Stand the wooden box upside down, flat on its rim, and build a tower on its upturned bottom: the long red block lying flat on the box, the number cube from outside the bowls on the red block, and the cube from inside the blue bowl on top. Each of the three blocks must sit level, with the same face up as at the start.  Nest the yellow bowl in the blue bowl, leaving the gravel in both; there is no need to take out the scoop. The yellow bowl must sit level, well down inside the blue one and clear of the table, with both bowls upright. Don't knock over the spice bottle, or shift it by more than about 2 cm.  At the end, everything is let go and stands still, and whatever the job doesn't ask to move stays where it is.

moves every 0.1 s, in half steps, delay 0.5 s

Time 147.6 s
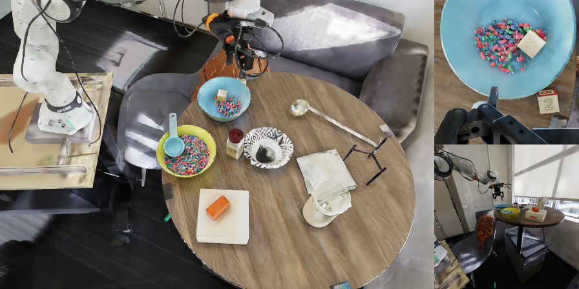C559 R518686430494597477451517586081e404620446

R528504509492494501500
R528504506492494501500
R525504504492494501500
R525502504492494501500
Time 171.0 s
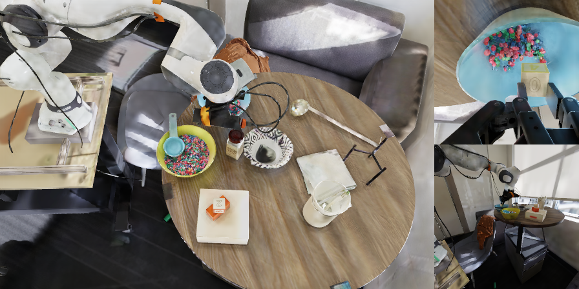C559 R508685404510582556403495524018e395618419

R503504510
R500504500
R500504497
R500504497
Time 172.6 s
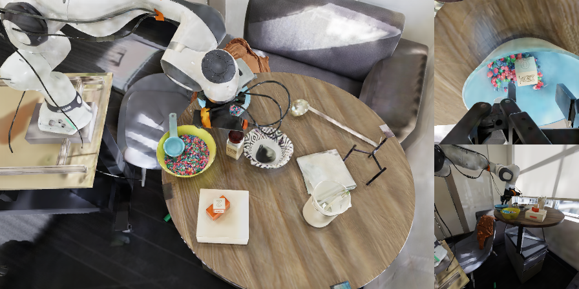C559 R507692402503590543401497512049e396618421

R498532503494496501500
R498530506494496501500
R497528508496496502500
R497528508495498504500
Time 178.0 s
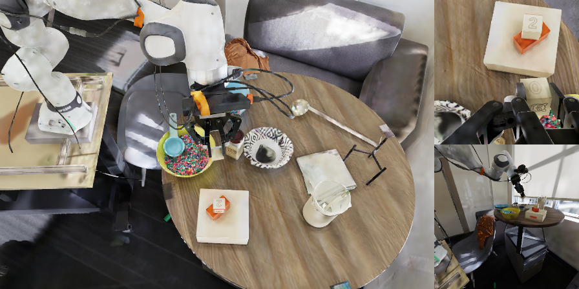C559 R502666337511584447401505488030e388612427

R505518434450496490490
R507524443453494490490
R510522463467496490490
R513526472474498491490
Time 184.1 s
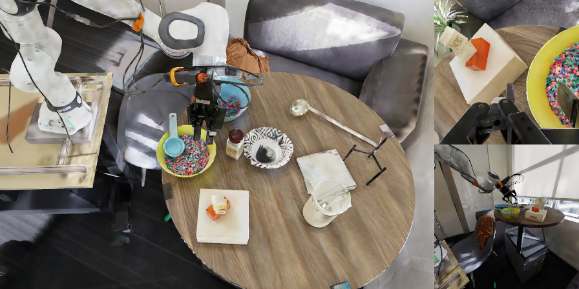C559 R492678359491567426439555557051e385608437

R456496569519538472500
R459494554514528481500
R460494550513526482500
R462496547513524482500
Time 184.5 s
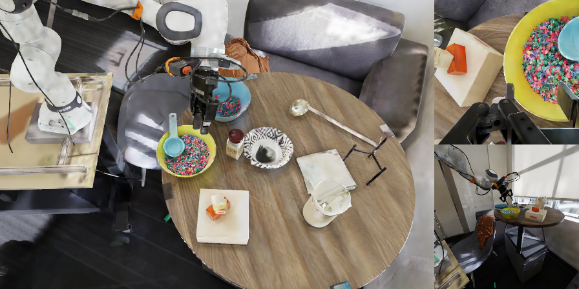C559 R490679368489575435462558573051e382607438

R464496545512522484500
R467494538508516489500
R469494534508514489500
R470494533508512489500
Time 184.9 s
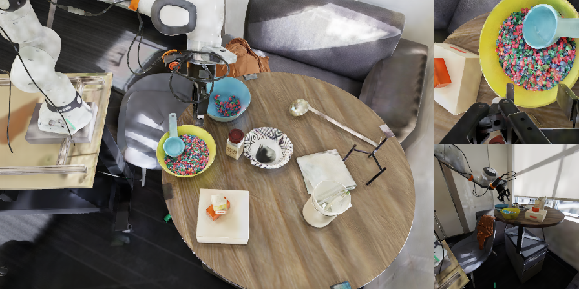C559 R488680375490582443483555582051e379606439

R470494533508512489500
R473494532508512489500
R476494532508510489500
R477496530508508489500
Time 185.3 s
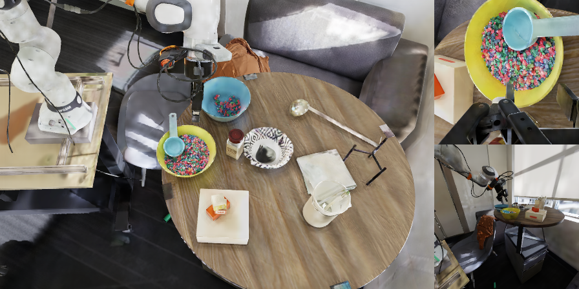C559 R486680379491585448497552585051e376605439

R479496524506504492500
R480496520504502495500
R482494517
R484494515
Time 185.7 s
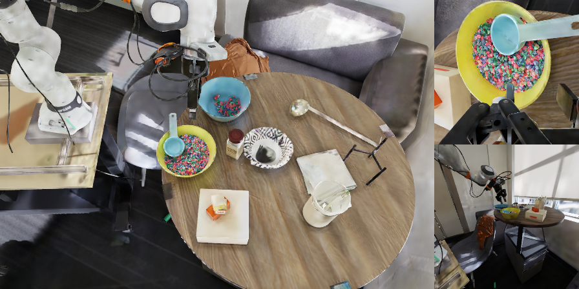C559 R485680382492587451506550587051e374604439

R485494514
R485494514
R486494512
R488494509
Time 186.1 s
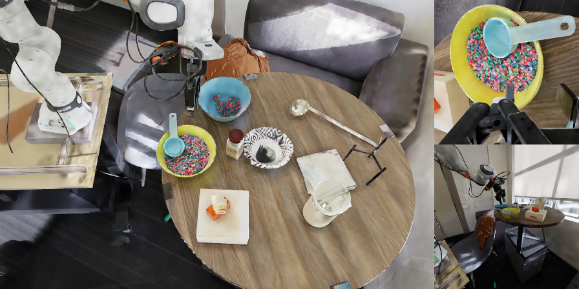C559 R484681383493588452510548587051e373604439

R492496504
hold
hold
R504504498
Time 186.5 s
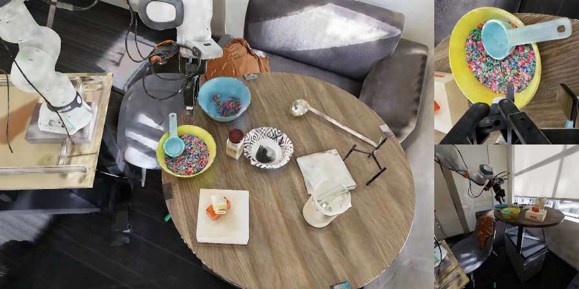C559 R483680385493588453510548587051e371604439

R505502496
R505502496
R505502496
R505502496
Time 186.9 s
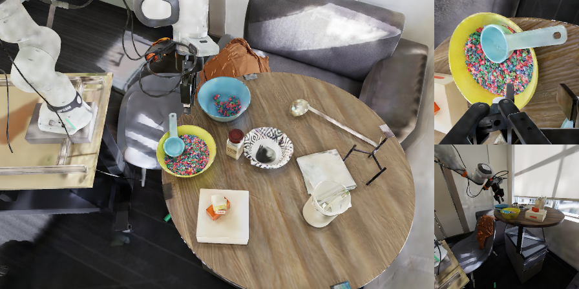C559 R482680386494588453510547588051e369603439

R505502496
R505502496
R505500496
R504498498
R504498498
R504496498
R502496497
R501498498
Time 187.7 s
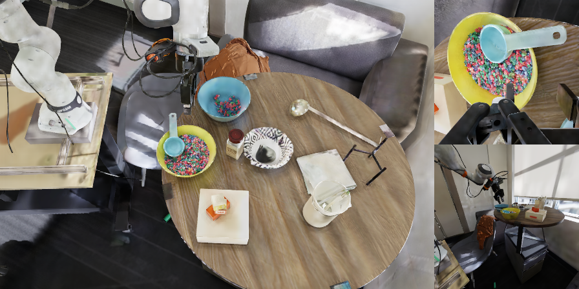C559 R482680386494588453510547588051e369603439

hold
hold
hold
R498528493502500501481
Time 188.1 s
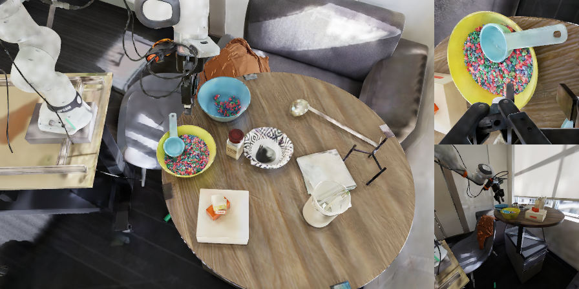C559 R482680385494588453510547588051e370603439

R496550485502500501481
R496566479500500500484
R495556484500500500494
R492550487
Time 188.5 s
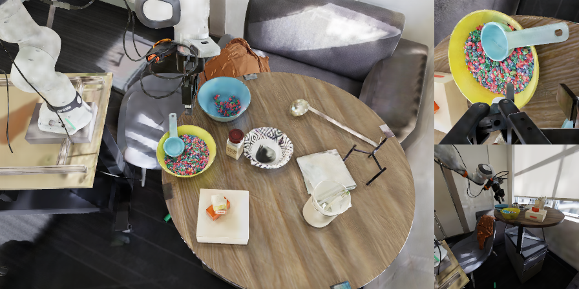C559 R482680385494588453510547588051e371603439

R491540488
R491536488
R491534488
R492530491
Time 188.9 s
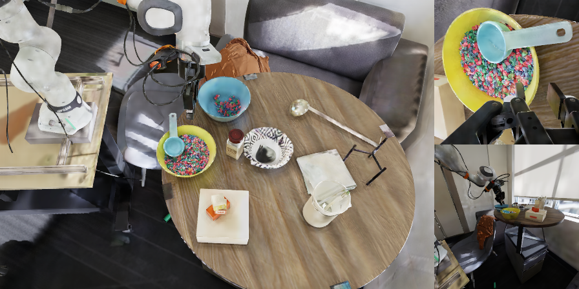C559 R483687383493588454509547588032e372604439

R492526491
R492524491
R492522491
R492522491
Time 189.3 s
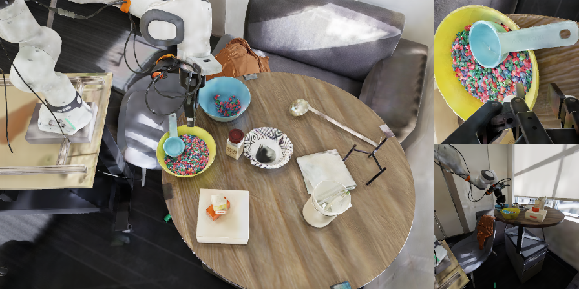C559 R483692381493589455509546588032e374604438

R493518492
R492512494
R494508495
R492504497
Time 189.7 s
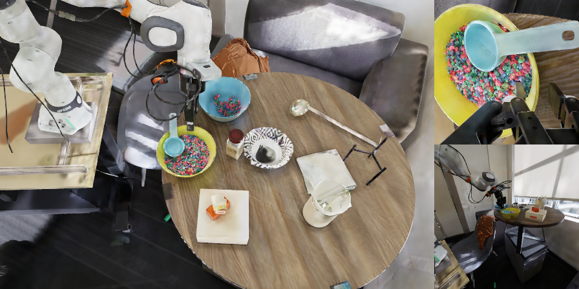C559 R482695380493589455508546589032e375605438

R492504497
R492504497
R492502497
R493500500
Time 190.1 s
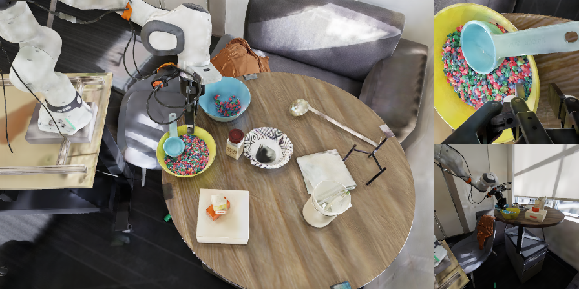C559 R482697380493589455508545589032e376605438

R493496502
R495494504
R496494505
R498496503
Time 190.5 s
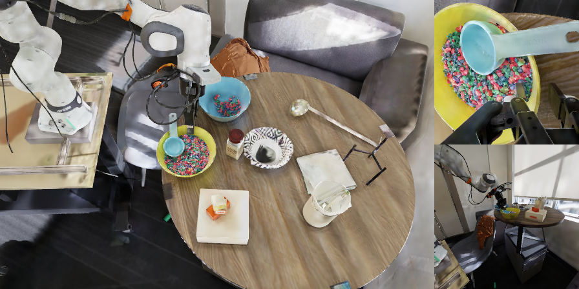C559 R482698379493589454509546588032e375605438

hold
hold
hold
hold
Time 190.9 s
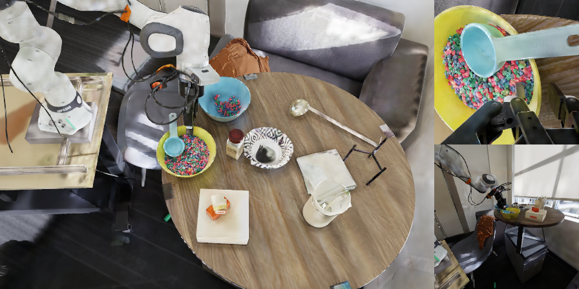C559 R482698379494588453510547588032e375605438

hold
R503500500500500500468
R503500500500500500468
R503500500500500500471
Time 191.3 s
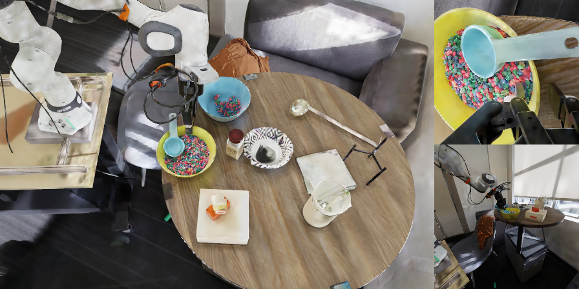C559 R481697380494588454510547588032e374604438

R503500500500500500481
R503500500500500500490
R501498498500500500495
R503492500500500500495
R503486500500500500495
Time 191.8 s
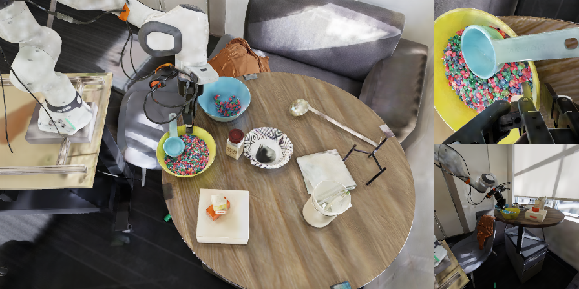C559 R481697380494588454510547588009e374604438

R505470506
R508456513
R515436526
R518416539
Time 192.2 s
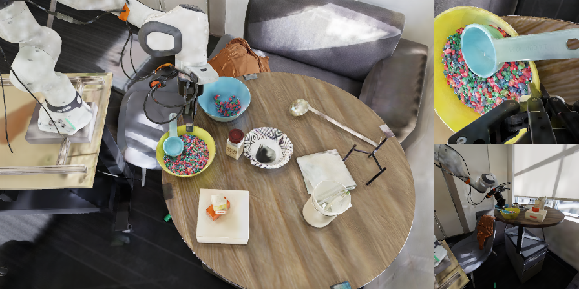C559 R481698380494588454510547588004e374604438

R524402555
R529396569
R533406577
R536416582
R529436564
R534448565
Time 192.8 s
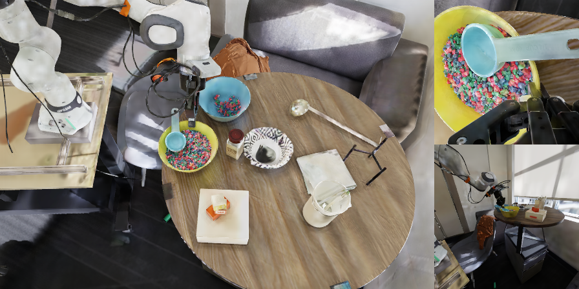C559 R484692384495588453509547588004e374604439

R538456566
R537464558
R544468565
R546470572
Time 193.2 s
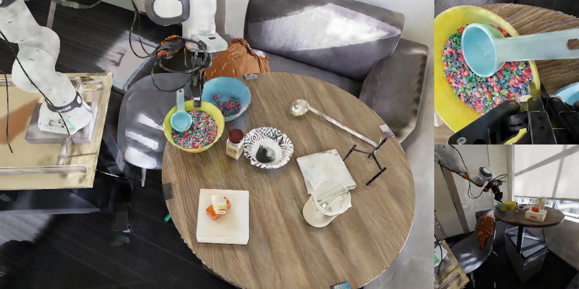C559 R489681395496588453509547588004e374604441

R541474563
R546480569
R549484572
R543486562
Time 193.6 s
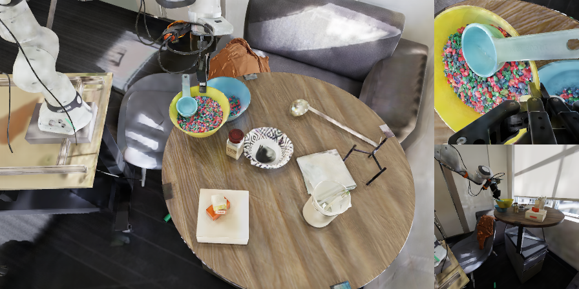C559 R493678404496588453509547588004e377605443

R541488558
R536490552
R532490547
R524488535
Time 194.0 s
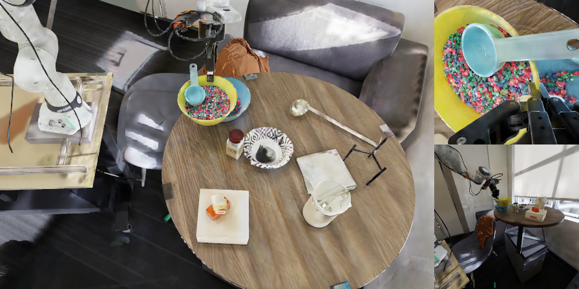C559 R499677415496588453509547588004e383607445

R520488530
R518488526
R515488524
R512488524
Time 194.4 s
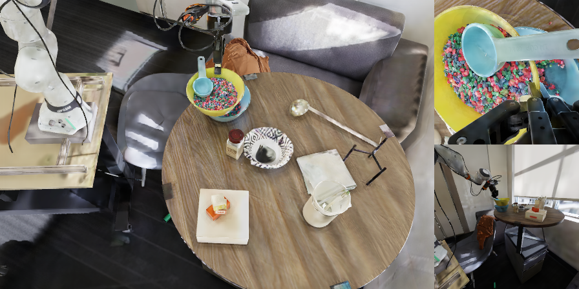C559 R505678423496588453509547588004e388610447

R510488523
R509488522
R509490522
R508488519
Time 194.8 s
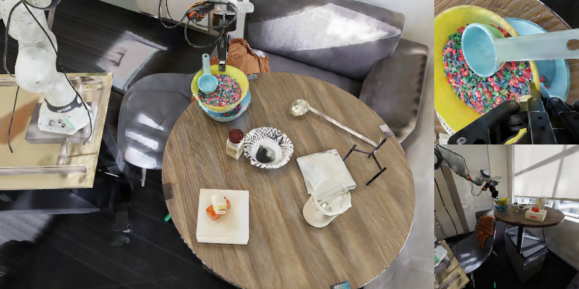C559 R508679426496588453509547588004e392612448

R504486515
R502484511
R498484509
R497482508
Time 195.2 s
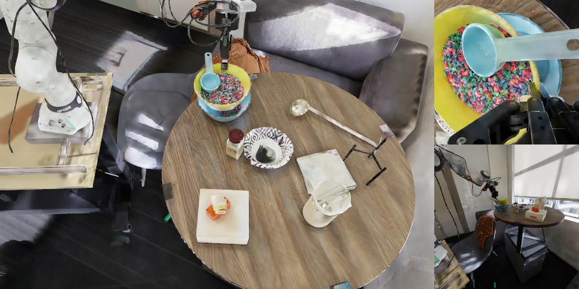C559 R509680428496588453509548587004e393613449

R497482508
R498484506
R500490503
hold
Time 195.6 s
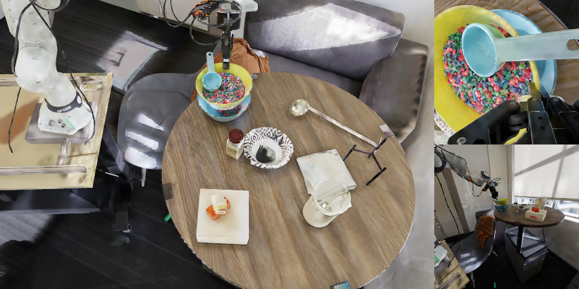C559 R510681429496588453509548587004e395614449

hold
R502504497
R500504497
hold
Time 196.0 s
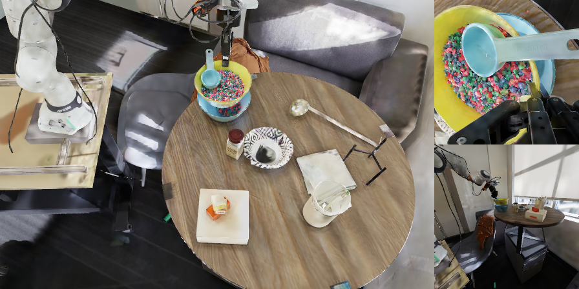C559 R510678430494588453510547588004e395614449

hold
hold
hold
R500518500
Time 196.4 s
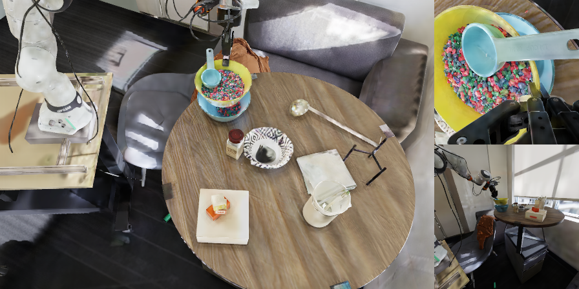C559 R510679430493588453511547588004e396614449

R500534500
R500546500
R501544498
R503542500
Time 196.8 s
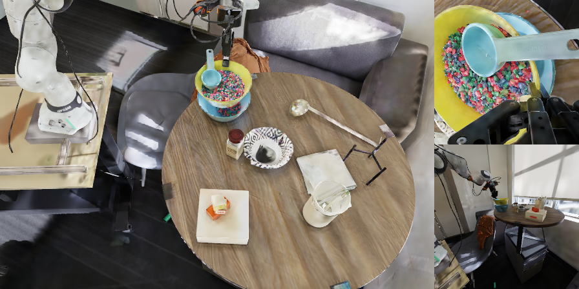C559 R510679430493588453510547588004e396614449

R503536500
R503534500
R502532501
R500530500499504494495
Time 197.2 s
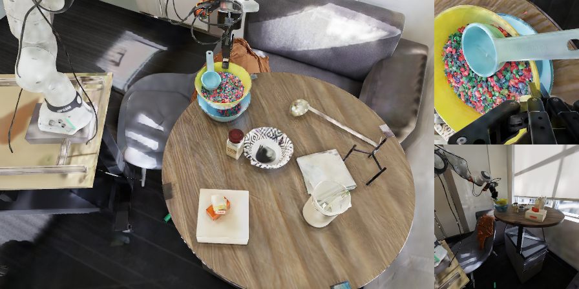C559 R510683430492588453509547588004e396615449

R500530500499504494495
R501530498499504494495
R501526498
R501520498
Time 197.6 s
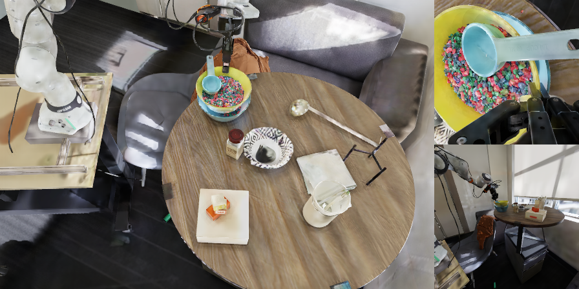C559 R510687430492588454508547588004e397615449

R501514498
R501510498
R501508498
R498508499
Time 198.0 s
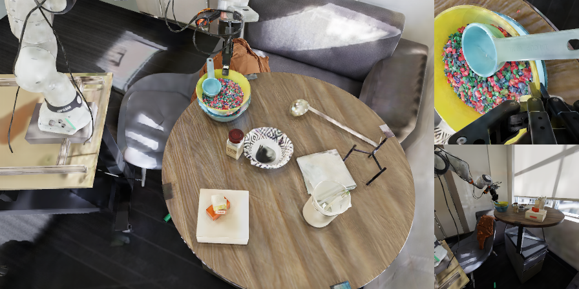C559 R510690430492588454508547588004e397615449

R497504498
R497498498
R495494496
R495494496
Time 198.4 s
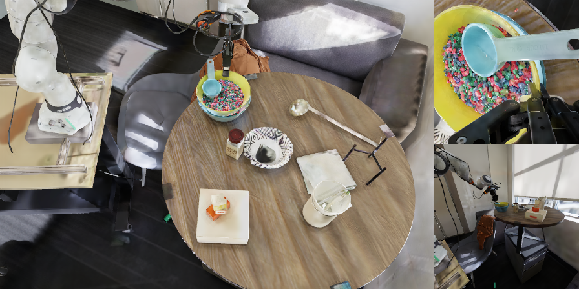C559 R510691430492588454509547588004e398616449

R495496496
R498496496
R500496497
hold
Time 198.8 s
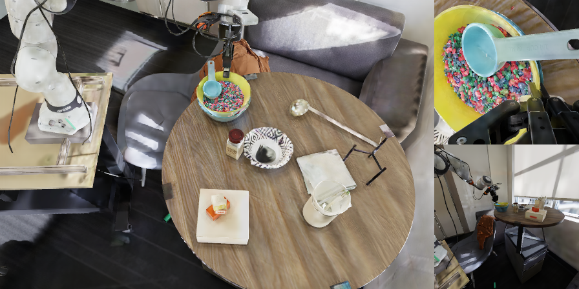C559 R511692431493589454510546588004e397615449

hold
R502500501500498500515
R502500501500500500515
R502496504500500500515
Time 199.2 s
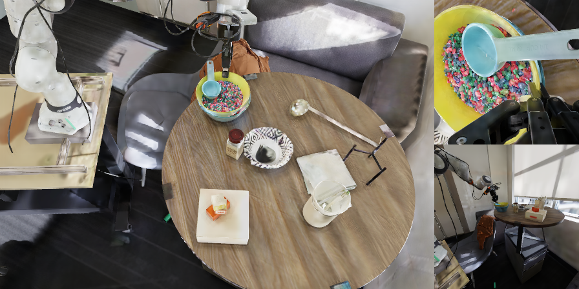C559 R510691430493588454511547588004e397615449

R500496507500500503506
R500490513
R500482517
R490464523
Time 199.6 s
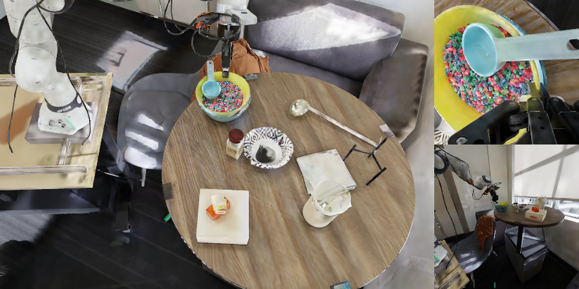C559 R510691430494588453510547588014e396615449

R484450528502502507500
R472432531502502507500
R462422531502500507500
R457422530504500505500
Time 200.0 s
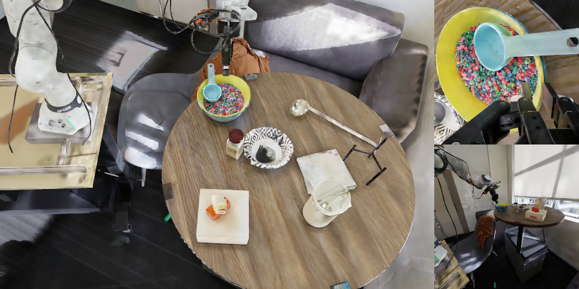C559 R511688431496588453510548587020e395614449

R457428528504500508500
R463450522504498508500
R473468520504498508500
R485494516504498508500
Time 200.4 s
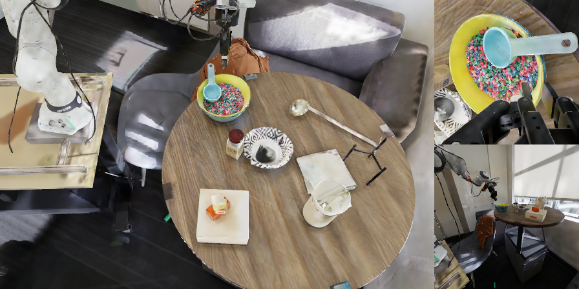C559 R508677434496588452512548587020e392612450

R492508514503498510500
R496516512503498510500
R499518512503498510500
R499518512503498510500
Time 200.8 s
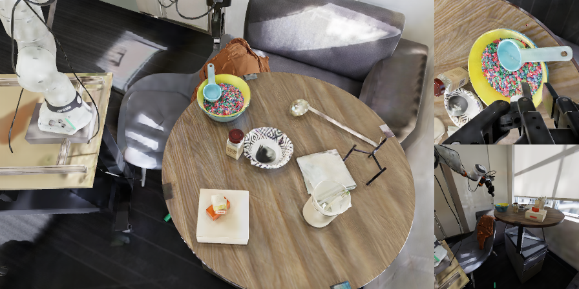C559 R502664436497588452512548587020e388610450

R499518512503498510500
R502518511504500508500
R504514508504500505500
R506508505
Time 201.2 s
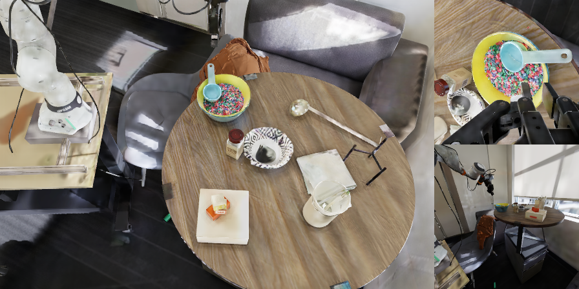C559 R501663436497588452512548587020e387609450

R506504502
hold
hold
hold
